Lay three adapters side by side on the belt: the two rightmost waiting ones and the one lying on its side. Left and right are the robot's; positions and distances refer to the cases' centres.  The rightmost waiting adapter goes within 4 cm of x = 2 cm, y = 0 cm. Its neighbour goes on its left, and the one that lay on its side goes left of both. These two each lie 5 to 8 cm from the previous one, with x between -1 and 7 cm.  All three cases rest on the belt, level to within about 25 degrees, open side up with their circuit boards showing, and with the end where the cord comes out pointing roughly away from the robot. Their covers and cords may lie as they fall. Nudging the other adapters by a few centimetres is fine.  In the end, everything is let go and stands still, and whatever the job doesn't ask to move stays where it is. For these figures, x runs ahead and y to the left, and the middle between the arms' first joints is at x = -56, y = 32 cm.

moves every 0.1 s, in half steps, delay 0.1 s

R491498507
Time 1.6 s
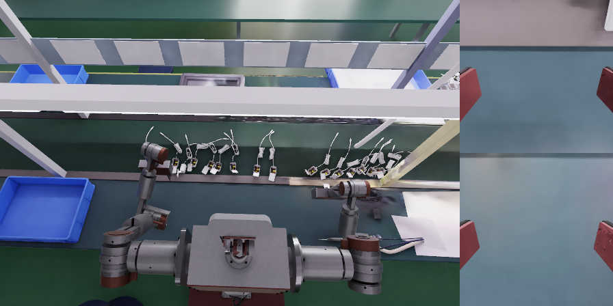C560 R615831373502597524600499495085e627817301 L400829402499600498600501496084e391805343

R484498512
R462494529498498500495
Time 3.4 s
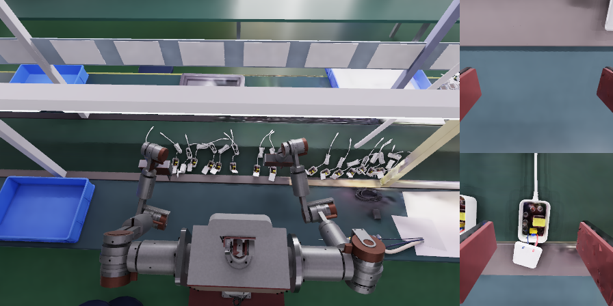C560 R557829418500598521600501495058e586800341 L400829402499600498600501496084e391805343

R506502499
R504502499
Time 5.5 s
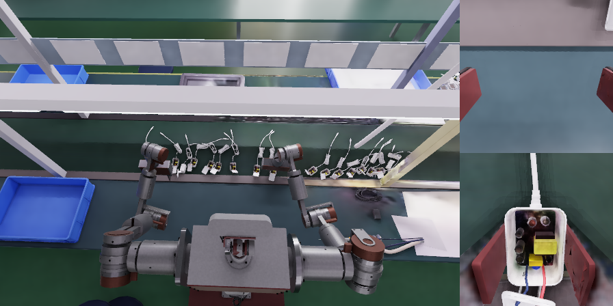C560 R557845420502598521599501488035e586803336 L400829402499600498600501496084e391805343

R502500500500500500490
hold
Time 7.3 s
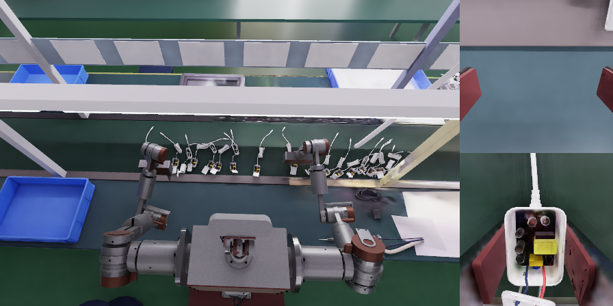C560 R587842428501598522600500494034e605802340 L400829402499600498600501496084e391805343

R500514500500498500517
R500506498500498500517
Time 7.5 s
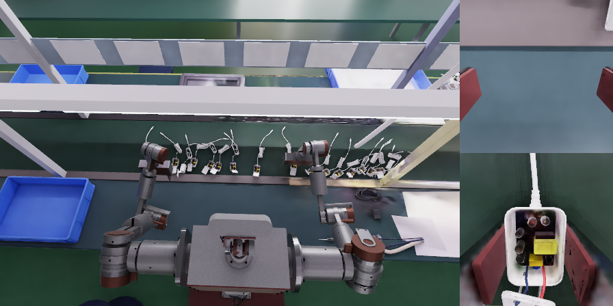C560 R587844428501598522600500494034e605802339 L400829402499600498600501496084e391805343

R500500498500500500508
hold
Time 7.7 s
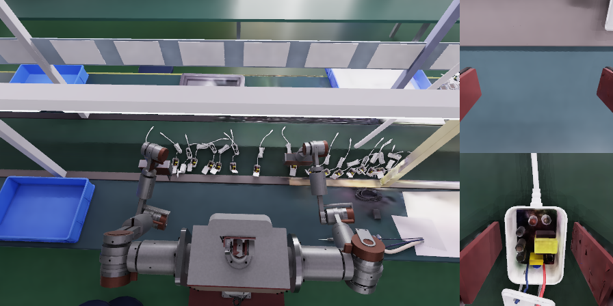C560 R587845428501598521600500495050e605802339 L400829402499600498600501496084e391805343

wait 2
R500486500
R500472500
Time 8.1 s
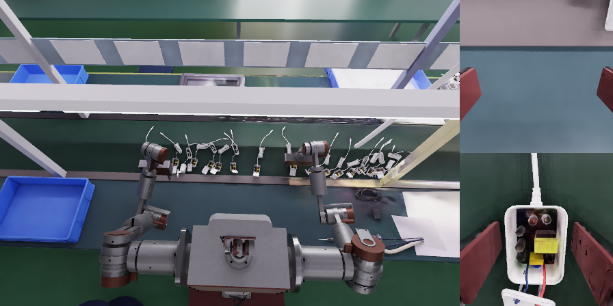C560 R587845427501598521600500495050e605802339 L400829402499600498600501496084e391805343

R494440501
R488414500
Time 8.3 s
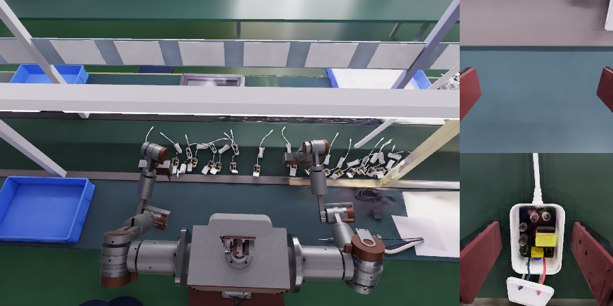C560 R587841427501598521600500495050e605801340 L400829402499600498600501496084e391805343

R443422496500504502500
R400442491500508502500
